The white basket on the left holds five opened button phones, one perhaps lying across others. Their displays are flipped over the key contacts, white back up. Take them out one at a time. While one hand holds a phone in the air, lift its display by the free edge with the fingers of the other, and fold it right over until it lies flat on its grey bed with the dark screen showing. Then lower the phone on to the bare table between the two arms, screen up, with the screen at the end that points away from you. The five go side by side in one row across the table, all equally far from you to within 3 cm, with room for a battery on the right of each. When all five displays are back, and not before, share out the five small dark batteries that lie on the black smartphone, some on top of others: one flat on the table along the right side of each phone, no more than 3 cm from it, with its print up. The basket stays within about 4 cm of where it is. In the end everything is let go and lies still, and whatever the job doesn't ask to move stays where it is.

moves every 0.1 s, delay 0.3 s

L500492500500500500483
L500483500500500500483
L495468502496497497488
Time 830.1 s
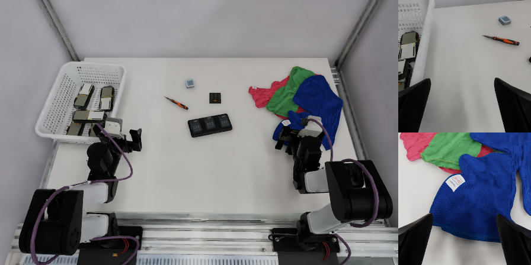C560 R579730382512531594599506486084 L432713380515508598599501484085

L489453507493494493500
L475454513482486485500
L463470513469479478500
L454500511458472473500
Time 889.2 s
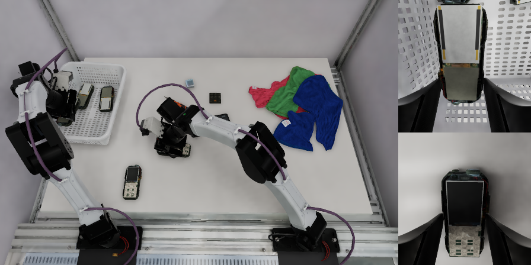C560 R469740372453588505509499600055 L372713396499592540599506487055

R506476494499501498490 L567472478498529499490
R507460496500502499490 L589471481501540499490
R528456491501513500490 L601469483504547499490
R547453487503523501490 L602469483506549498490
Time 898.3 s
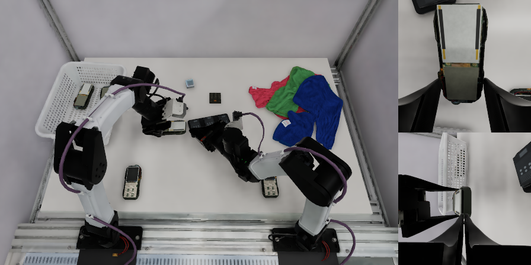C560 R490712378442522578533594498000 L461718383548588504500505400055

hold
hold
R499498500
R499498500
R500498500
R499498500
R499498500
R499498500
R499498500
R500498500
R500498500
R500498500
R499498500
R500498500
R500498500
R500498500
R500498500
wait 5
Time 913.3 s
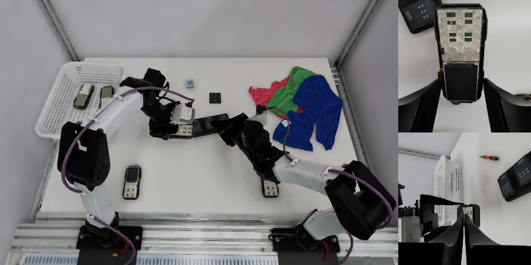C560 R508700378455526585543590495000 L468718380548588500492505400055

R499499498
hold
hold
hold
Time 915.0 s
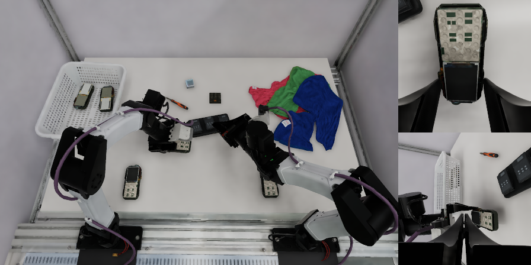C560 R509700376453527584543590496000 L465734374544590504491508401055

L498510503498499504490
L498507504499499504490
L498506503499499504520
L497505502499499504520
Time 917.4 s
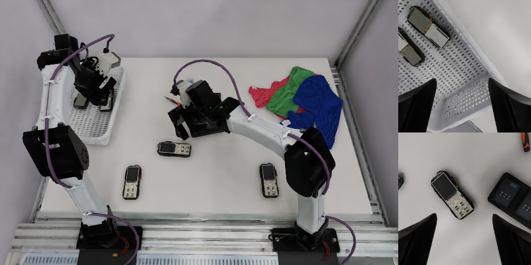C560 R480711378445576535561508578074 L403697402520588543579512440068

R485535479496461482500 L445514532505471500500
R492534478495470486500 L460513526504479500500
R500532478494481490500 L473526526503487501500
R501526483494489494500 L478537531502492502500
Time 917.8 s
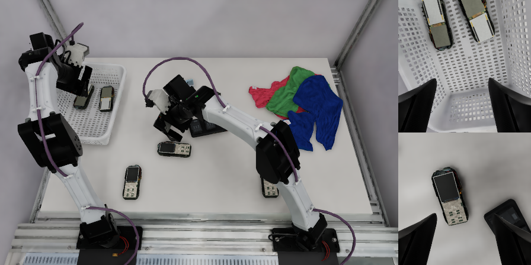C560 R470718379449585516524497597074 L382702412504585552596512474068

R499517488496494497500 L479547535502495502500
R497514489496496498500 L480552535501496503500
R498514489495497498500 L483543525501497503500
R497513489495498499500 L487529518503497504500
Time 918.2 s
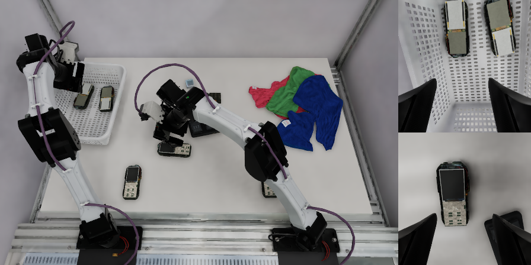C560 R471723376454588508510497599074 L377710419501585553598510482068

R497513489495498499500 L489513512504497504500
R497513489495498499500 L490508508503497504500
R497512490496498499500 L492508503501497503500
R498510492496499499500 L493508501500497502500
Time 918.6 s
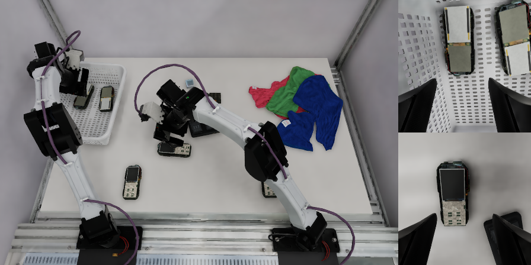C560 R471724376454588507509497600074 L375721424500585553598511483068

R499509494497499498500 L494509499499497502500
R500505497 L494509498499497502500
L494509498499497502500
R501495501 L495508498499498502500
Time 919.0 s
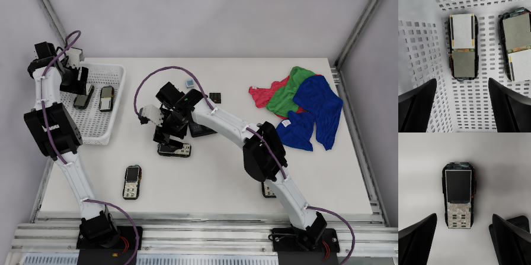C560 R470726374454589503507500600074 L374721425499584555598512483068

R500493502 L496503500
R499493502 L497500501
R498493503
R499495502
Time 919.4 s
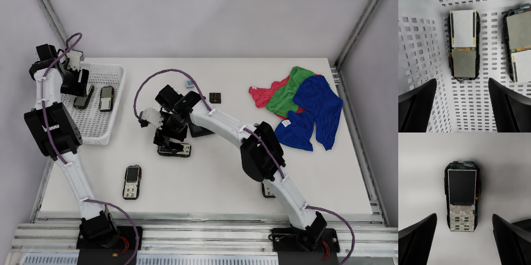C560 R471728373456590501507502600074 L373723425497584553598513485068

R500496502
hold
hold
hold
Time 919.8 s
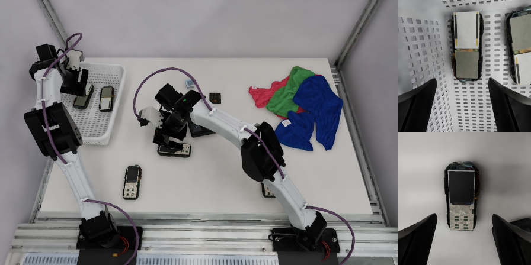C560 R471727373455589502507501600074 L373723425496584554598514485068

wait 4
R500504499 L501505500
R500509497 L501511500
R500516495501501501500 L501518501
R500522494 L500520503501499500500
R498516496 L499518505
R493505500504501504500 L498515506
R491497503505501505500 L497513507
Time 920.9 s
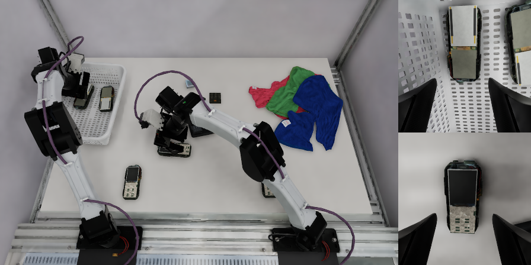C560 R473734372458591500507504600074 L373728424497585552598512485068

R492498503504502504500 L497513507
R495499502503502503500 L498513506
R496500501503502503500 L498515504
R497500500502501502500 L498513503
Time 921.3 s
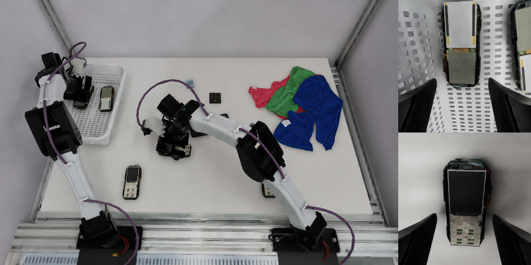C560 R472739371457590500507503600074 L373732424497585553598513485068

R498502499502501502500 L498513503
R498502499 L499513503
R498503499 L499513503
R499504499 L500516502
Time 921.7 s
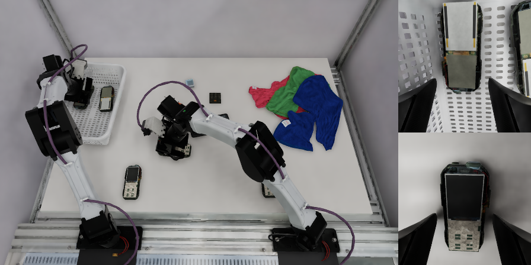C560 R471740372456590501507502600074 L373734424496584554598513486068

R499506498 L499516502
R500506498 L499517502
R500506498 L499515501
R500506497 L499513501
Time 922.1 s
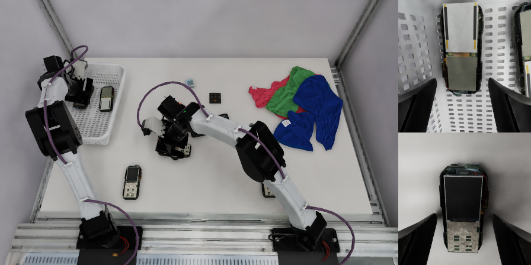C560 R471740372455589502507501600074 L373735425496584555598514486068

R501506497 L499511501
R501506497 L500510501
R501506497 L499510501
R501506497 L500510501
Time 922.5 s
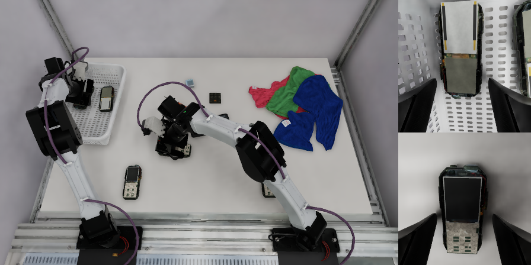C560 R471740372454589503507501600074 L373737425496584554598514486068

R501505497 L500507500
R501505497 L500504500
R501505497 L500504500
R501505497 L499504500
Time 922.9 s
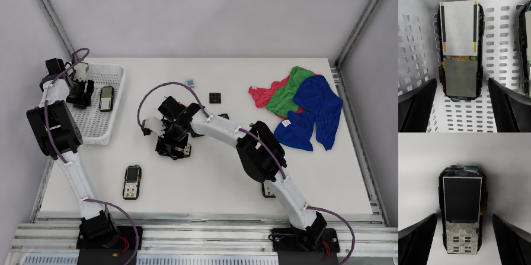C560 R471740372454589503507500600074 L373738425496584554598514486068

R501505497 L500504499
R501505497 L499503499
R501505497 L500503499
R501505497 L500503499
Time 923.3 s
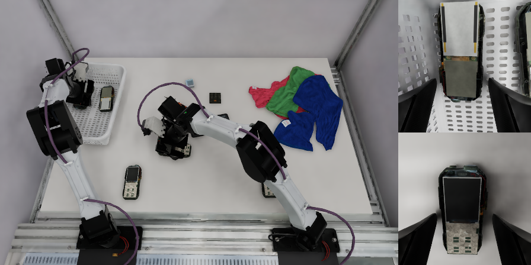C560 R471740372454589504508500600074 L373738425496584555598514486068

R501505497 L500503500
R501505497 L500503499
R501505497499500499466 L500503499499500500472
R501505497499500499466 L500503499499500500472
R502505496498500499475 L500502499499500500479
R502505495498500499485 L499502499499500500486
R502505495498500498485 L499502499499500500486
R502505495498500498485 L499502499499500500486
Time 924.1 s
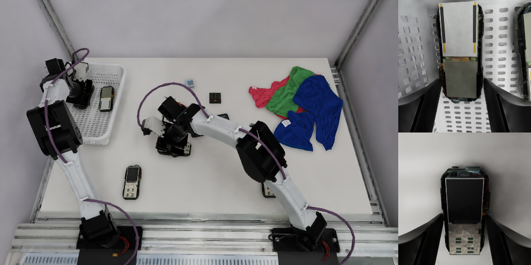C560 R470740373454588505508499600055 L373738425497584555598513486055

R502505495 L500502499
R502505495 L500502499
R502505495 L500502499
R502504496 L500502499
R502501496 L500500499
R502498496 L500498499
R503481497499501499490 L500480499
R504464498499502499490 L500463499
R521458491499516498490 L502440493
R537454488500530498490 L505418487
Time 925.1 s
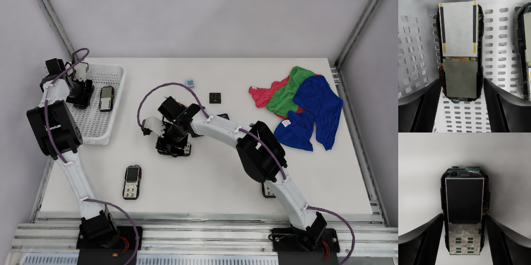C560 R471740372454589504508499600055 L373738425497584555598513486055

R554455484503546500490 L509400479503501501490
R562453485507556502490 L512385471505501502490
R559457490513563507490 L512384471507501502490
R555463495517566511490 L510388476509501503490
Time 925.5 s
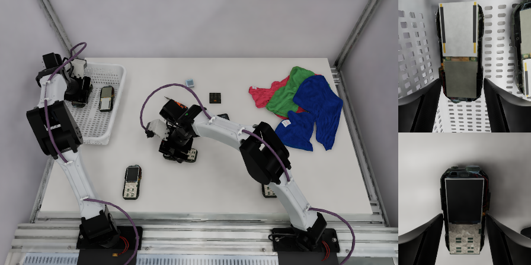C560 R482737363466594503527506596056 L374732423498587549598510486055

R554471496519568515490 L523412477508509503490
R555476497521569517490 L538438474505517501490
R552480500523567520490 L563454465502530500490
R549482502525564522490 L586457461502542499490
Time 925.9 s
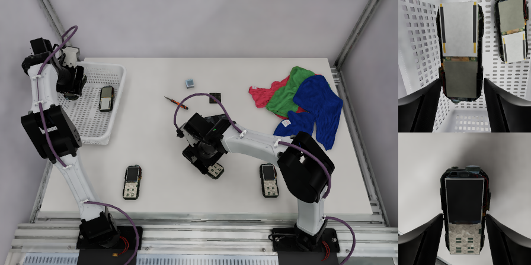C560 R506732351478595524574500567056 L375709418497586551598512486055

R529485511522548519490 L598456460505549499490
R514487518518534514490 L601454461508552498490
R497494525513520507490 L598459460509551496490
R493503524508512502490 L594464459509550495490
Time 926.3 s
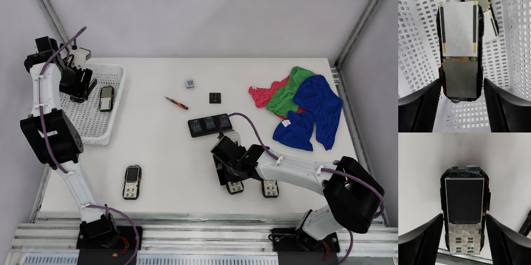C560 R525733342491588546599502517056 L393706408512589544591508459055

R495507519505507498490 L592476458509550494490
R496506516503504497490 L593484456508550493490
R495499516504503499490 L591498456509548491490
R494495515504502500490 L588507458510546490490
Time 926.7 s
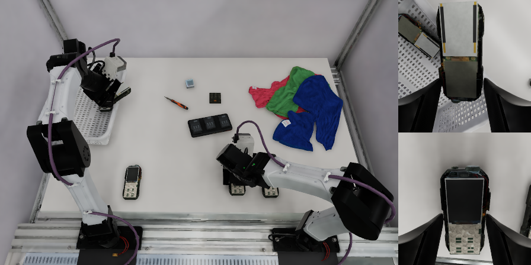C560 R526737343497588548600502503056 L420703400533588535563507423055

R493494514503501500490 L580514462510541489490
R493494513503501500490 L574514470512538488490
R493495511502500500490 L555505483513528488490
R494497510501500500490 L540498492513520489490
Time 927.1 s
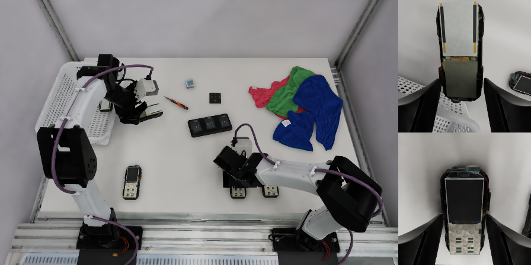C560 R527740342501589545600498502056 L445713387549586514525501403055

R494496510 L524487499512512490490
R494496510 L516482501510508491490
R494495510502500501519 L513478500508506492490
R494495510502500501519 L512477497507505492490
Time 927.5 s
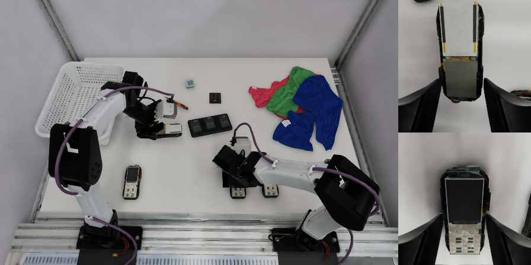C560 R527740342502590544600497502056 L457722382555583506505504400055

R494494510502500501517 L512478495506504493490
R493494511503500502500 L511478494505504493490
R493478511503500502500 L511477494505504493490
R493463511503500502500 L510476495505504494490
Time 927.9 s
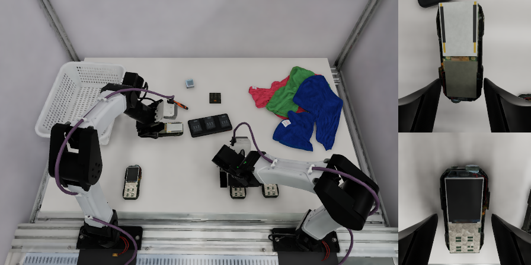C560 R527740342503590544600496502072 L457722384556583508504508400055

R489449515505502507500 L508481495504503495490
R484438521508505513500 L505489496501502497490
R474440530514510527500 L502499496
R466446539517515538500 L500505497
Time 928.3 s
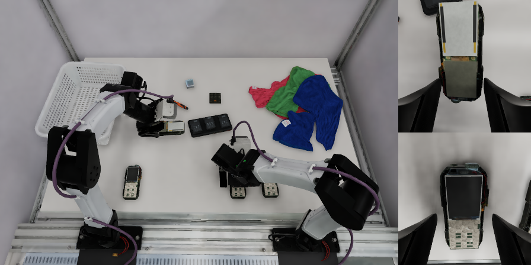C560 R526736342503591542600496502073 L460717383560579511502513401055

R459454547520517547500 L499505499
R453458553522518553500 L499505500
R446459558524516558460 L499505501
R439452563526515564460 L499504501
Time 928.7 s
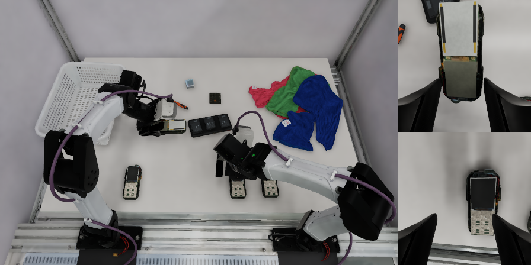C560 R520724347485585551597521493073 L460715382562578510501513401055

R437446567528513566460 L499504501
R437442568529511566464 L499504502
R446444562527508557469 L499503502
R455444556525507549486 L499502502
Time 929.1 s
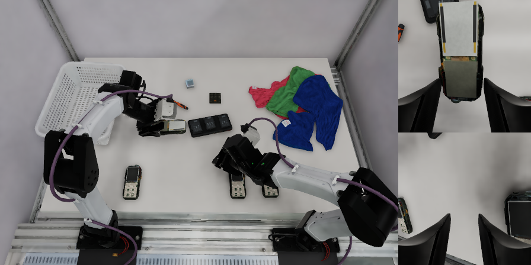C560 R508724357460566564577562484031 L460716382562578510501512401055

R465444550523505538500
R474445544520504528500 L499498502
R482445538517503520500 L499498502
R484447538516503516500 L499498502
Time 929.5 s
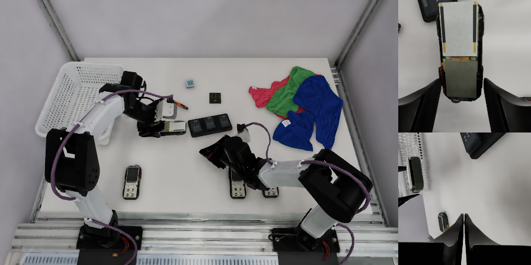C560 R496725367445543572550586487000 L460717382562578509501511401055

R489454533514503513500 L499498502
R494462526511503510500 L499498502
R498466521510503508500 L499498502
R498465520510503508500 L499498502
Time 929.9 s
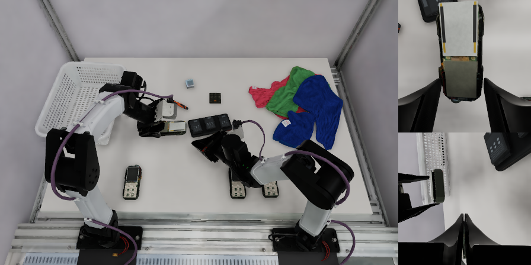C560 R491720372441533574541591492000 L460717382562578509501511401055

R499465521510503507500 L499498502
R499465521510504507500 L499498501
R499468518510503507500
R499475512508502505500
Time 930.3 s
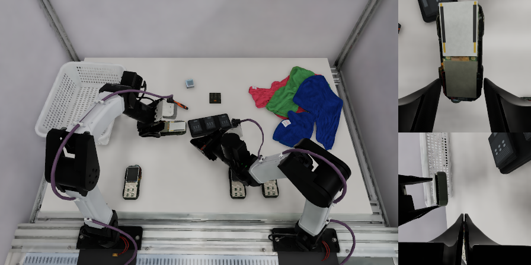C560 R490720373441532574540591492000 L460717382561578509501511401055

R500486505505501503500
R500493503503501501500
R501496502
R501499501
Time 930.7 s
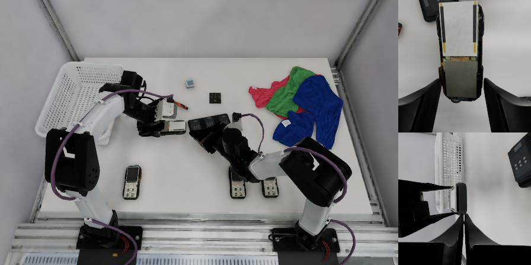C560 R490713377441523577533594497000 L460717382561579509501511401055

hold
hold
hold
hold
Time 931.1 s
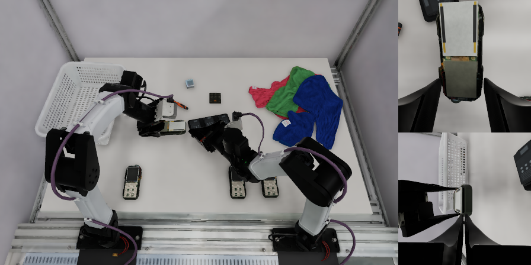C560 R490712378441522578533594498000 L460717382561579509501511401055

hold
R500500500 L508499496501503500490
R500500500 L517499492501506500490
R501500500 L523499489501508500490
L527499487500509500490
L519499491500506500490
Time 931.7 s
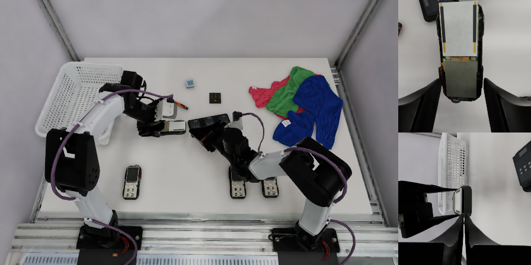C560 R490712378442522578533594499000 L461717382561579509500511401055

L514498493500504499490
R498500497 L511497495500503497490
R497500497 L510497496500503497490
R497500497 L509497496499502496490
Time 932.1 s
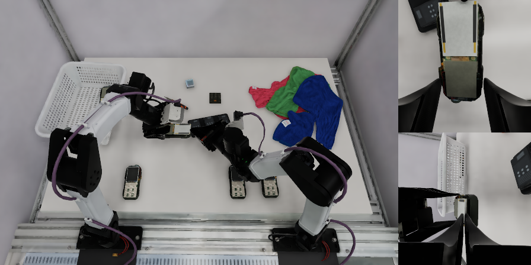C560 R491712379443522579534594498000 L465717380559580506494512401055

R498500497 L508497496499502496490
R498497498500499502500 L508497496499502496490
R498494499500499504500 L508497496499502496490
R498490499500500506500 L508497496499502496490
R497486499500500508500 L508497496499502496490
R495482499500499509500 L508497497499502496490
R494478500500500511500 L508497497499502497490
R491476501501499511500 L508497497499502497490
R487475502501499511500 L507497497500502497490
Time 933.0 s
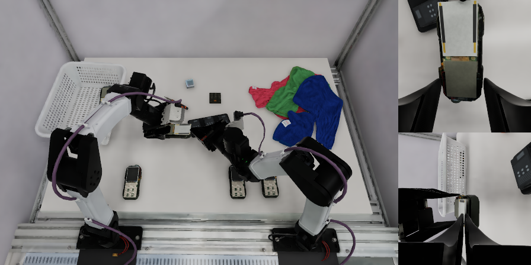C560 R491712379443522579532595498000 L465717380559581506494512401055

R483476502502499508500 L507497497500502497490
R479478502501499505500 L507497497500502497490
R475486501501500502500 L507497497500502497490
R475500499499502497500 L505498498
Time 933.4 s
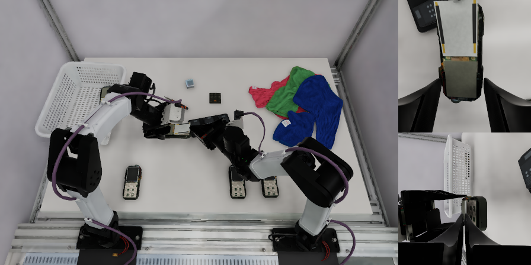C560 R490707380443518580527596498000 L465717380559581506494512401055

R477517500496505493500
R480529503495507489500 L494501504501498502490
R481538506495509487500 L491502505502498504490
R483542507496509485500 L491502505502498504490
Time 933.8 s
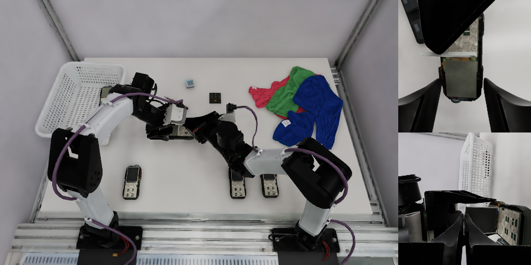C560 R481698379440511579522598503000 L469716378564577502491510401055

R489543507497509486500 L491502505502498504490
R495542506497508487500 L492502504501498503490
R501540505498506489500 L494502504501498503490
R504536504498505492500 L495501503
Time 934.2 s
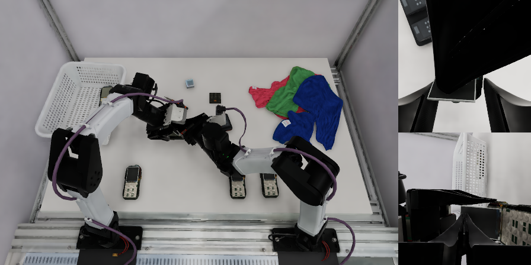C560 R474704380445517582530596500000 L469716378564577503491511401055

R503529503499503494500 L496500502
R503522501499503496500 L498500501
R502516501500503497500
R502513501500503497500
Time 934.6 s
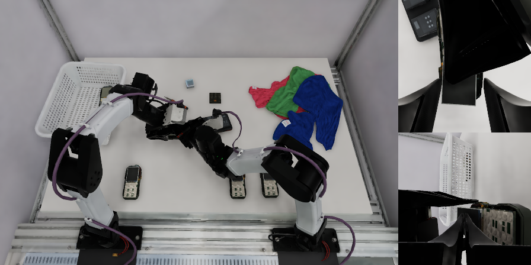C560 R473711381449522583536593497000 L468717379561579504492511401055

R503504500500502497500
R503495500500502497500
R512489498499502496500
R521484497499502496500
